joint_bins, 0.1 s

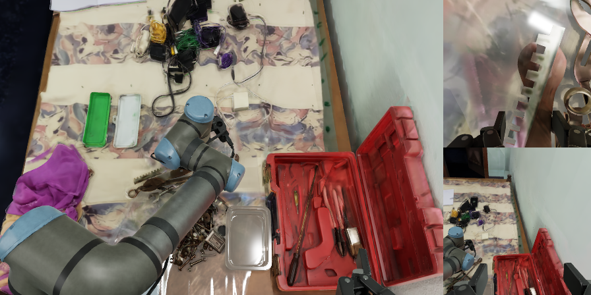R joints 68 -134 79 -90 -82 -13, 256 -225 727, 81 -18 -56, -14 -98 11, 88. L joints 58 -48 77 -114 -86 28, 673 57 17, -5 9 -100, -87 -49 0, 58. Camera 195 -25 1153, 42 -1 -91, -1 -100 0

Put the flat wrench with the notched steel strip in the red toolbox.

128 128 128 128 128 128 255 128 128 128 128 127 128 132
